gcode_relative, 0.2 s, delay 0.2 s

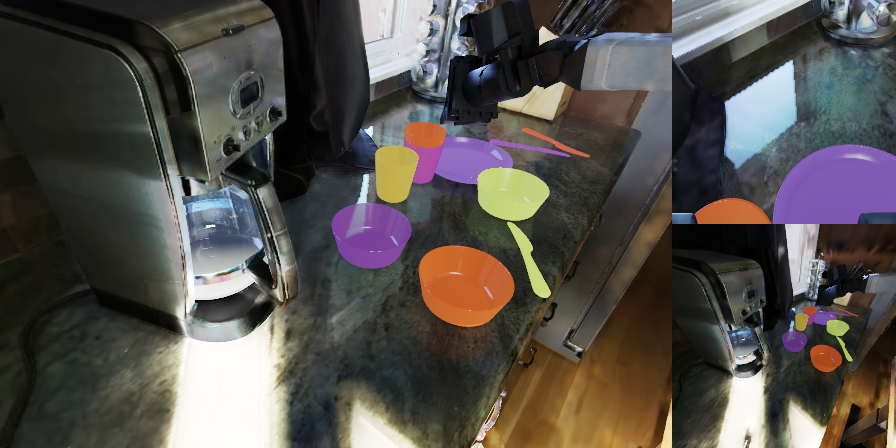R 576 -120 123, 70 -55 -45, -65 -75 -10, 26. Camera 271 548 411, 52 -60 -60, -75 -66 2

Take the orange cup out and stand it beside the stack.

G91 G1 X-2.1 Y1.0 Z-11.4 A0.1 B1.5 C-0.1 S25.9
